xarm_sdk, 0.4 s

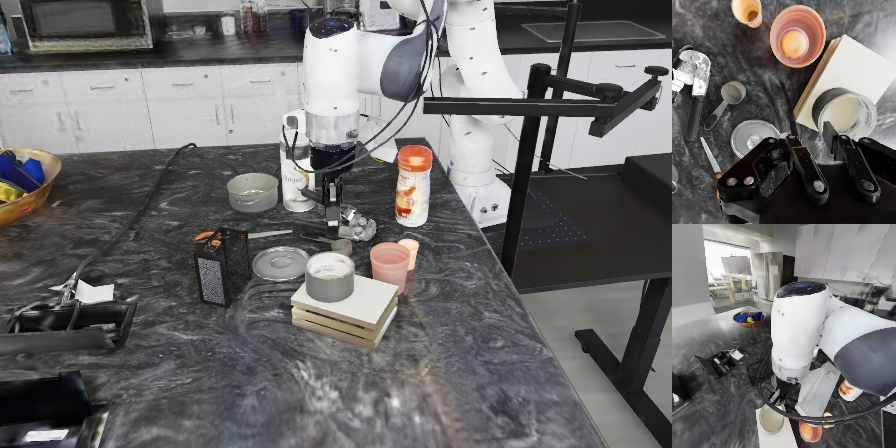R 445 433 151, 0 1 -100, 17 98 1, 36. Camera 606 1318 685, -16 -85 -51, -98 19 -1
arm.set_servo_cartesian([445.0, 433.2, 150.6, 179.5, 0.1, 170.0])
arm.set_gripper_position(341)

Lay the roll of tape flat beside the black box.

arm.set_servo_cartesian([452.7, 450.9, 150.3, 179.9, 0.0, 168.3])
arm.set_gripper_position(336)
